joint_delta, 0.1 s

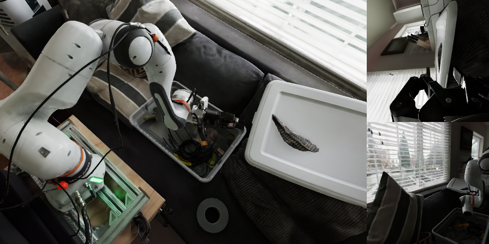R joints 9 66 -19 -107 -109 98 97, 564 -339 349, 36 -92 19, 22 -11 -97, 56. Camera 110 -396 1119, 34 30 -89, 66 -75 0

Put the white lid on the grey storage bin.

R497525501523491506515499
